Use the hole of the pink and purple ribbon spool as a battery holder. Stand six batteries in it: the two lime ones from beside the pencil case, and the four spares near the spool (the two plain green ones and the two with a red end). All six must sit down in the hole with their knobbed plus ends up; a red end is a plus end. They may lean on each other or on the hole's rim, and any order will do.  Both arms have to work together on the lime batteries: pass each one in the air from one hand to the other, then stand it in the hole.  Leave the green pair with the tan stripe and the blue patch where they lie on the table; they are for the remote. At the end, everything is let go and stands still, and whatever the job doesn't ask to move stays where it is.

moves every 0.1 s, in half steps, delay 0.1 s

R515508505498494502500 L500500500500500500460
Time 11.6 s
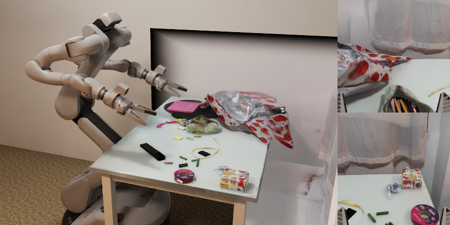C520 R479654649587537468465503406118e336613723 L524658770587535467464500407119e367608814

R530516508498490502500 L500500500500500500460
R568530514493476508500 L500500500500500500460e509496543
R600544519490466510500 L500500500500500500460e514494558
R627546522481456518500 L497504497500502502461
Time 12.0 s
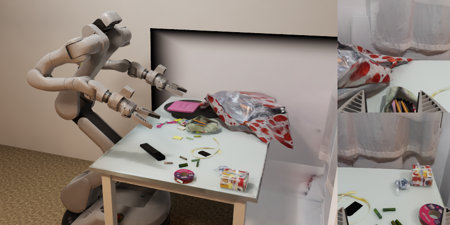C520 R490662652589542480479498402118e344627708 L525657770588535467464500407042e368608818

R638550524474452524500 L498504500500500502485
R641546517460448531500 Le514492548
R639546511451444537500 Le518492557
R623534490445446538500 L497500497
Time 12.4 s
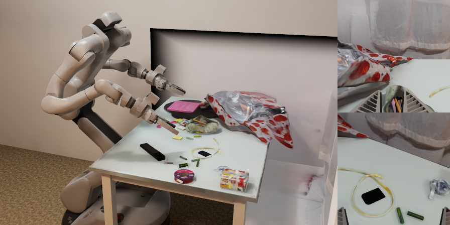C520 R516676661580560502520478404118e372646670 L525658770587535467464500407026e370608822

R609526475443450539500e722422287
R590512460447456538500e706390327
R579504448451460537500e698368364 Le514494536
R562492438451462539500e690350392 Le513494534
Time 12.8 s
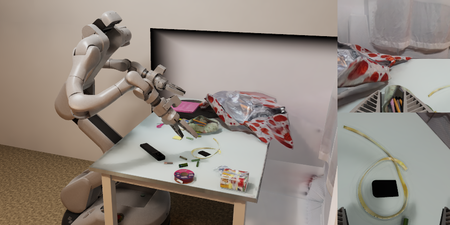C520 R529686665560580506555464425118e406636639 L525658770588535467465500406026e371607826

R552484430450464541500e683336418
R537468414440464544500e680320443
R525456405430462548500e679308468
R503438391419446552500e664278481
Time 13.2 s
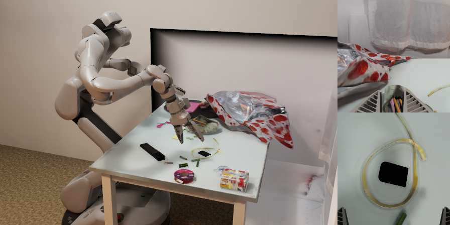C520 R530691662537593497579467449118e431614628 L524658770587535467464500407026e372606829

R488422378412430556500e645258498
R474410367424418555500e593264494 Le507498515
R464402360441416558500e548288494 Le507498515
R480408386464440540500e515344495
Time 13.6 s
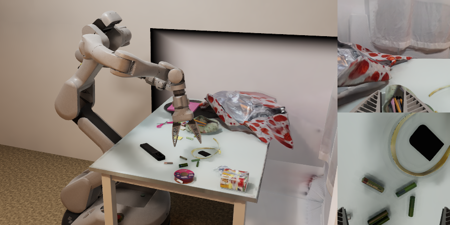C520 R521687647511595472599489499118e447587626 L524658770587536467464500407026e372606830

R494432432483464524500e499402496
R504464479496486509500
R505486497
hold
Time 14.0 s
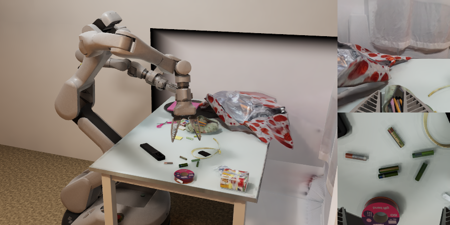C520 R521678639506594466599499515118e449572626 L524658770587535467464500407026e373606831

hold
hold
hold
R500506502507506496460
R503510505517514492460
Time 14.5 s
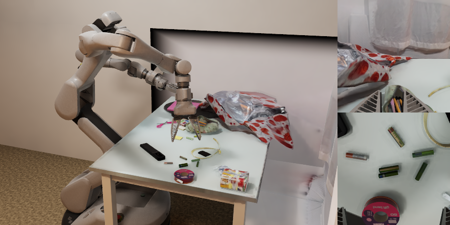C520 R521678639506594467599499514100e447573625 L524658770587535467464500407026e373606831

R513520514535534484460
R518530519548550477460e440538466
R517540511552564477460e430554468
R523536513554572476482
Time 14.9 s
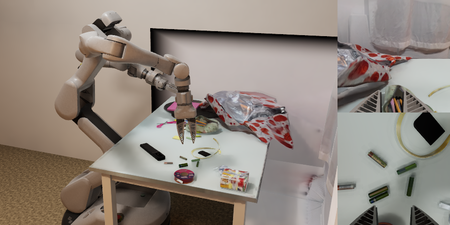C520 R526682645515599495597484481027e438580620 L524658770587535467464500407026e373606831

R515552511552580483500
R508562509549584490500
R502568508536580496500
R497572507528576504500
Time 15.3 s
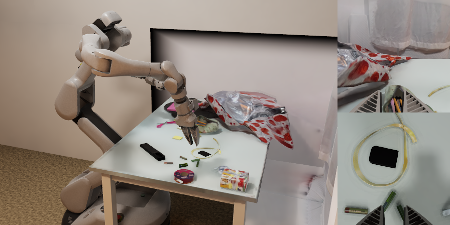C520 R532689649532593517567490427025e430593619 L524658770587535467464500407026e373606831

R491572508518564508500e505574522
R489570504508554510500e511568524
R477566507503534512500
R484542503500518508500
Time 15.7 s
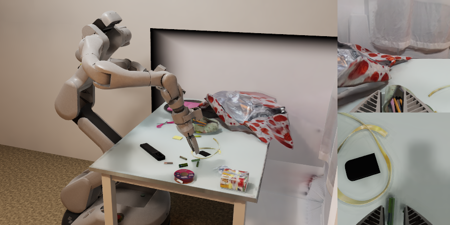C520 R532700650533594512535500406025e430604622 L524658770587535467464500407026e373606831

R494518499499508504500
R496508499
hold
hold
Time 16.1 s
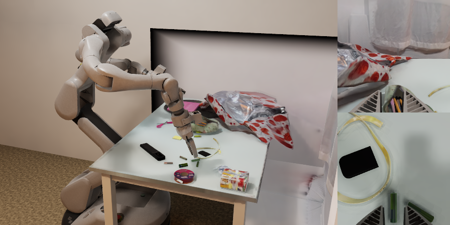C520 R532702650532594511531500405025e431606623 L524658770587535467464500407026e373606831

hold
hold
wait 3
R500512500
R498524500
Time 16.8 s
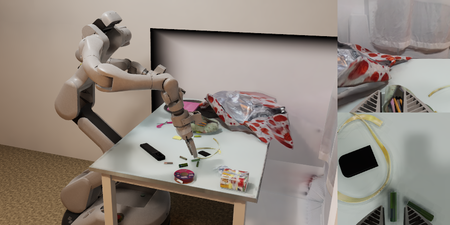C520 R531703650532594510531500405025e431607623 L524658770587535467464500407026e373606831

R500530500
R498534500500502498500
R500526502
R498518500
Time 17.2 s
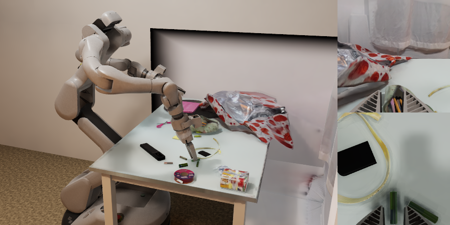C520 R531708651533594510530500405025e431608624 L524658770587535467464500407026e373606831

R500508498
R502504498
hold
hold
hold
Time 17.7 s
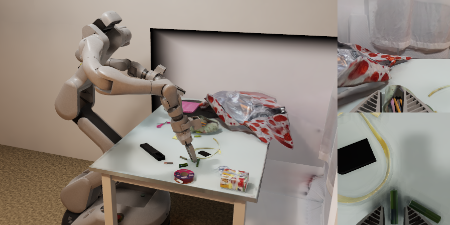C520 R531709650533594510530500405025e430609624 L524658770587535467464500407026e373606831

hold
R500502500500500500495
R500502500500500500495
R500502500500500500495
R500502500500500500494
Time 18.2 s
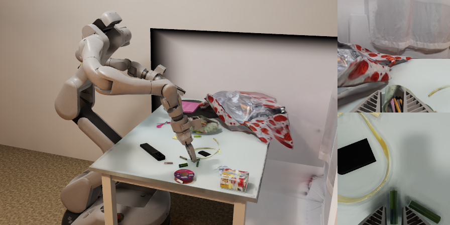C520 R531709650533594510530500405019e430609624 L524658770587535467464500407026e373606831

R500502500500500500495
R498500500500500500494
R498496498500500500495
R498496498500500500495
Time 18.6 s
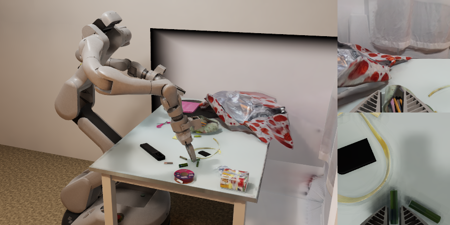C520 R531709650533594510530500405010e430609624 L524658770587535467464500407026e373606831

R500496500500500500495
R500498500500500500495
R500498500500500500495
R500498500500500500495
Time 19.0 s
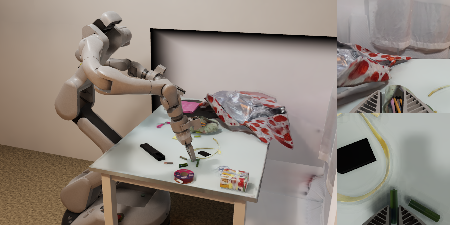C520 R531709650533594510530500405008e430609624 L524658770587535467464500407026e373606831

R500498500500500500495
R500494500500494500507
R498488500500488500500
R499488496498470500500
R499490496498452500500
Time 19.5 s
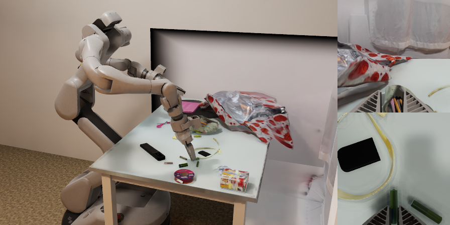C520 R529709651530594514541500409008e430607623 L524658770587535467464500407026e373606831

R510486498502440498500
R511486496502456498500
R512484497499444496500
R506494501500422498500
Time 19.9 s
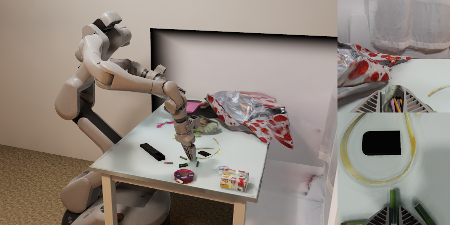C520 R528709650522594524573501432008e433603622 L524658770587535467464500407026e373606831

R511492504502414498500
R513494503501450496500e531512520
R509500504502484498500e510514510
R497510503
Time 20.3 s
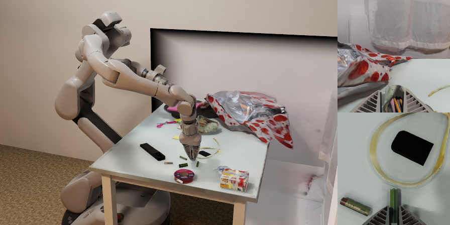C520 R530708651513594532593500464008e438603625 L524658770587535467464500407026e373606831

R498506500
hold
hold
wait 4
R500500500500500500514
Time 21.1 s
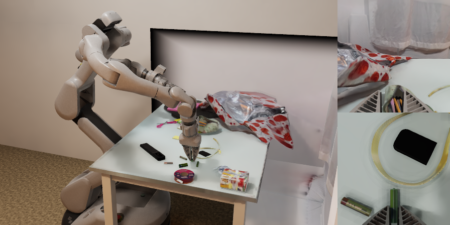C520 R530709651512594532593500464008e438603625 L524658770587535467464500407026e373606831

R500500500500500500514
R500500500500500500510
R502500500
R502500500
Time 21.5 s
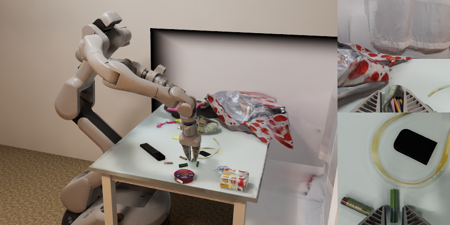C520 R530709651512594532593500464021e438603625 L524658770587535467464500407026e373606831

R500498502
hold
R500498500492500502500
R502496500486502503500
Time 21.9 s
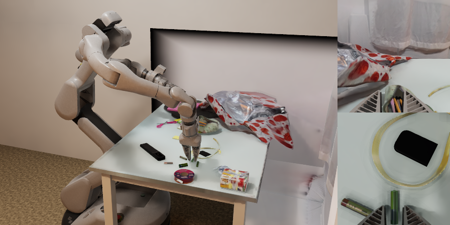C520 R530709651511595530593500464021e440603626 L524658770587535467464500407026e373606831

R506494507471500510500
R506496511458500515500
R513492522450498517500
R511494522447498520500
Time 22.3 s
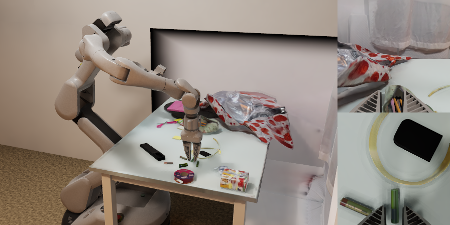C520 R529709651502600504593500464021e450600633 L524658770587535467464500407026e373606831

R516494525451498519500
R518496525454498516500
R515498521465498509500
R512502520479498507500
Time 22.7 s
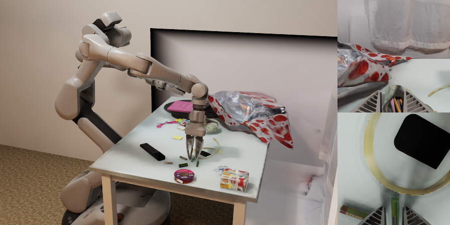C520 R531709655490596473593499464021e466600651 L524658770587535467464500407026e373606831

R502504510491500504500e521494539
R501502504e509490512
R500500500500500500500
R500500500
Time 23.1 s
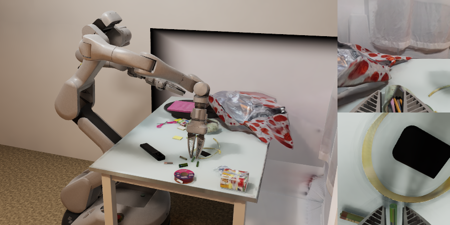C520 R532708656489595470593500464021e470600657 L524658770587535467464500407026e373606831

hold
hold
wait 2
R500500498500500500495
R500500500500500500495
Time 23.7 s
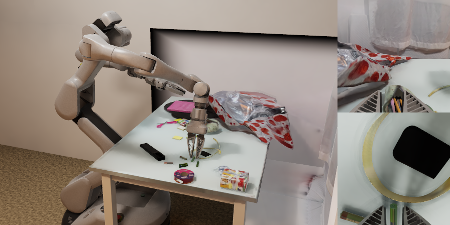C520 R532708656489595470593500464020e469600657 L524658770587535467464500407026e373606831

R500500500500500500494
R500500500500500500494
R500500500500500500495
R500500500500500500495
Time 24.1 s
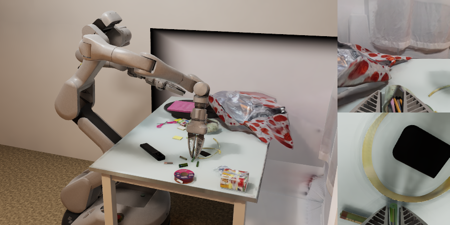C520 R532708656489595470593500464011e469600657 L524658770587535467464500407026e373606831

R500500500500500500495
R500500500500500500495
R500500500500500500495
R500500500500500500495
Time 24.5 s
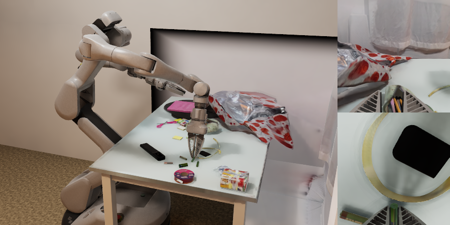C520 R532708656489595470593500464008e469600657 L524658770587535467464500407026e373606831

R500500500500500500507
R500492500
R500484500
R502466500522496495500
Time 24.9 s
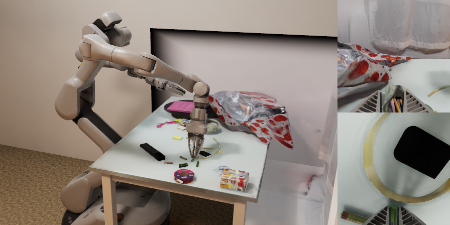C520 R532707656489595470594500465008e467598652 L524658770587535467464500407026e373606831

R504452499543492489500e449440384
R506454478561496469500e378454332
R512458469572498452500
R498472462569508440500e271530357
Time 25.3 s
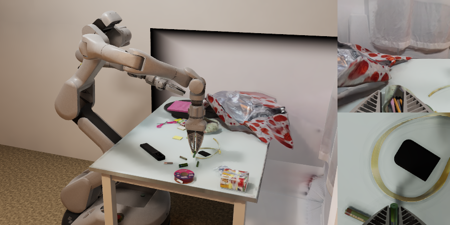C520 R535700657508599507595495470006e450594633 L524658770587535467464500407026e373606831

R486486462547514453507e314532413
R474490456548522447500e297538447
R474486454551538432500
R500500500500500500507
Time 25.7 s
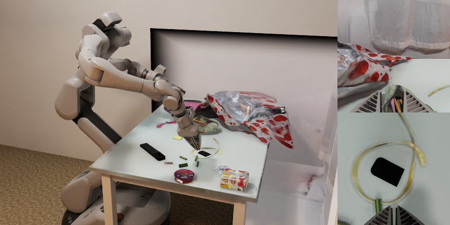C520 R536694650553577535580468449004e419599617 L524658770587535467464500407026e373606831

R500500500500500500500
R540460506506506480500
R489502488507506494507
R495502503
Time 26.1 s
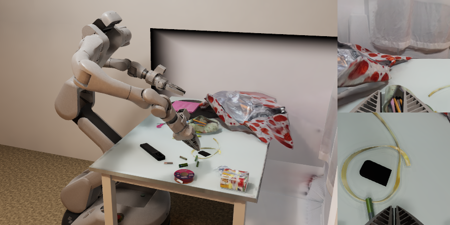C520 R537693650554577535580467449001e410600617 L524658770587535467464500407026e373606831

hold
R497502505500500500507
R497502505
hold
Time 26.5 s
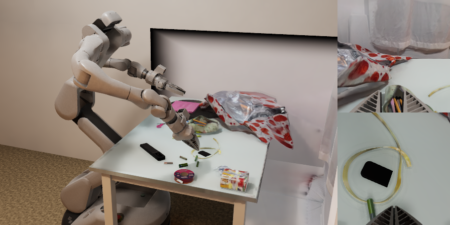C520 R537693650554577535580467449000e409600617 L524658770587535467464500407026e373606831

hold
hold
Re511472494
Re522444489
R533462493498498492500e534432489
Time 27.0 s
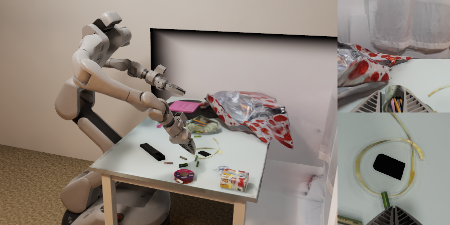C520 R531700651550579535581471449000e410597616 L524658770587535467464500407026e373606831

R541452491498500490500
R541456491500502490500
R527472494501502494500
R509490494
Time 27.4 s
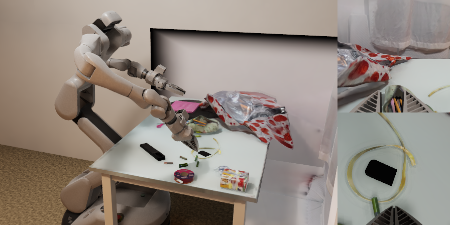C520 R535695651552578535580469450000e413592615 L524658770587535467464500407026e373606831

R511488496
R505494497
hold
hold
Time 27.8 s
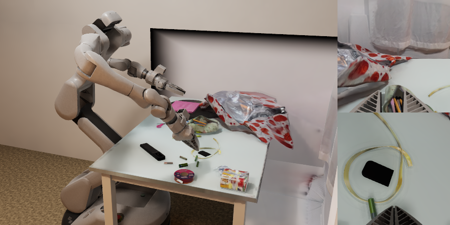C520 R537694650553577535580468449000e413591615 L524658770587535467464500407026e373606831

hold
hold
hold
R499504504495496507523
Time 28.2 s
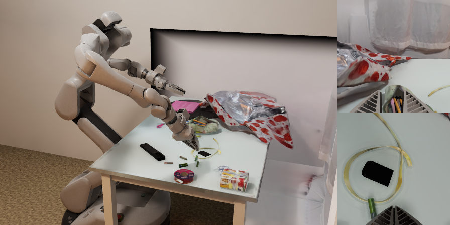C520 R537694650553577535580468449000e416590615 L524658770587535467464500407026e373606831

R500506508491492514523
R499510516478484533515
R501512524467476546500
R509504531453476549500
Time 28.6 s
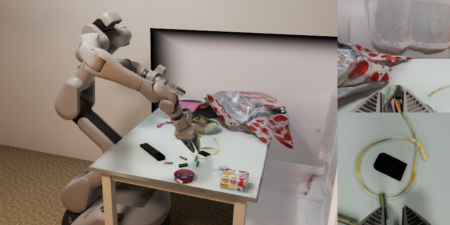C520 R534697653531591528590481462021e431586620 L524658770587535467464500407026e373606831

R505506534445480551500
R502508530446486542500
R501514524445490532500
R499518513459494519500
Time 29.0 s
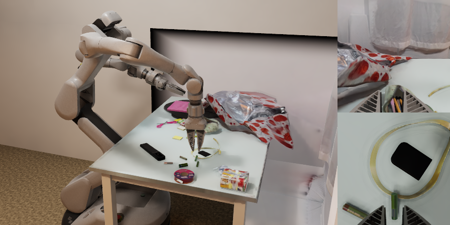C520 R534699657500600493596498474021e459581636 L524658770587535467464500407026e373606831

R501520512475498509500
R496514501487500505500
R496508501
R497504497
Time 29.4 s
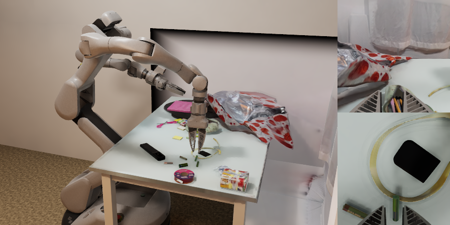C520 R535701659496598483597500475021e469582647 L524658770587535467464500407026e373606831

R497504495
R495502495
R495502495
R497502497
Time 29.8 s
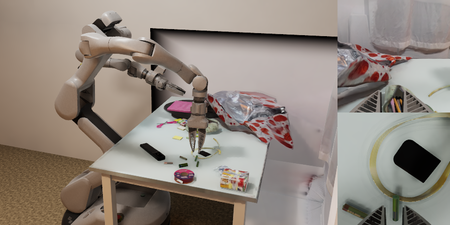C520 R535701658496598482597500475021e469582648 L524658770587535467464500407026e373606831

hold
hold
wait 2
R502510500498502500500
R503520497496502501500
